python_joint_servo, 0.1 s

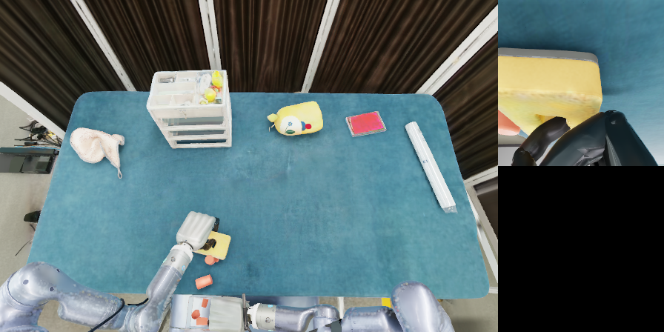R joints 43 -111 1 -82 -120 28 -23, 101 53 -18, -51 8 -86, -1 100 10, 2, tips -19 101 98, -42 111 127, -38 81 81, -50 80 68, -57 81 48. L joints -53 -98 1 -103 30 72 43, 328 95 22, -14 -55 -82, 98 -20 -3, 13, tips 12 95 109, 35 112 138, 32 78 86, 43 79 71, 57 78 60. Camera 240 -15 858, 36 1 -93, 3 -100 0
right.servo_j([0.744, -1.946, 0.022, -1.432, -2.096, 0.493, -0.409])
right.gripper.move(0.002)
right.move_thumb(-0.019, 0.101, 0.098)
right.move_index(-0.042, 0.111, 0.127)
right.move_middle(-0.038, 0.081, 0.081)
right.move_ring(-0.050, 0.080, 0.068)
right.move_little(-0.057, 0.081, 0.048)
left.servo_j([-0.922, -1.708, 0.013, -1.801, 0.529, 1.260, 0.745])
left.gripper.move(0.013)
left.move_thumb(0.012, 0.095, 0.109)
left.move_index(0.035, 0.112, 0.138)
left.move_middle(0.032, 0.078, 0.086)
left.move_ring(0.043, 0.079, 0.071)
left.move_little(0.057, 0.078, 0.060)

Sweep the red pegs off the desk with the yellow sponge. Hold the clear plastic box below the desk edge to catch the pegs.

right.gripper.move(0.000)
left.servo_j([-0.840, -1.735, 0.091, -1.884, 0.616, 1.377, 0.769])
left.gripper.move(0.000)
